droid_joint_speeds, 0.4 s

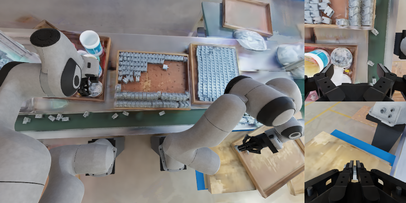R joints -27 46 -60 -114 14 95 92, -16 -648 122, -37 64 -68, 85 52 2, 6. L joints 0 -41 0 -153 0 112 45, 331 229 315, 0 0 -100, -100 -1 0, 85. Camera 82 0 960, 24 -11 -96, -3 -99 10

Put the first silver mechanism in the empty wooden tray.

[-0.11, 0.21, 0.00, 0.25, -0.18, 0.15, -0.28, 1.00, 0.00, 0.00, 0.00, 0.00, 0.00, 0.00, 0.00, 0.00]
